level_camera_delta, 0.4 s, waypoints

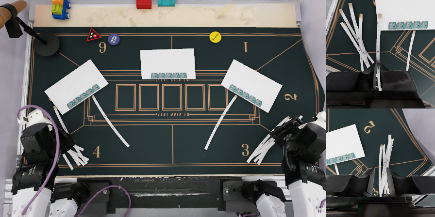R 441 746 7, 46 74 49, 70 3 -72, 39. L -336 748 -10, -23 86 45, 83 -7 55, 9. Camera 813, 1 99 12, 100 -1 0

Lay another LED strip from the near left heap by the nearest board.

R482527489499501500481 L562504527501486504493
